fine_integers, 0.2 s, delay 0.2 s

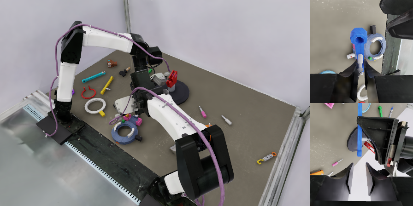R 223 -44 190, 48 50 -72, 34 65 68, 27. L 231 30 122, -38 -52 -76, -89 -2 46, 11. Camera -230 -399 776, 54 42 -73, 60 -80 -1
22345,-4387,19049,7313,25216,9351,2749,23116,3025,12183,18547,-15832,685,1122

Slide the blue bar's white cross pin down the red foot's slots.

22345,-4387,19049,7306,25197,9350,2806,25217,6741,14052,19155,-15217,3924,0
